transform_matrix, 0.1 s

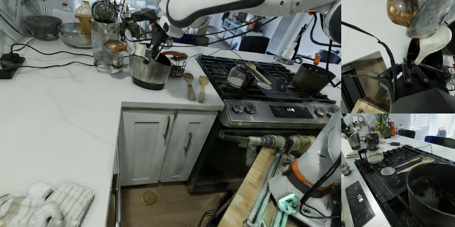R 735 121 149, 32 13 -94, 46 -89 3, 5. Camera 225 620 447, 43 -65 -63, -74 -65 16
matrix: 0.832 0.457 0.315 0.735 0.438 -0.889 0.134 0.121 0.342 0.026 -0.939 0.149; gripper: 0.005

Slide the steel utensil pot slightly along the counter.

matrix: 0.844 0.426 0.326 0.748 0.409 -0.904 0.122 0.118 0.347 0.031 -0.938 0.149; gripper: 0.000
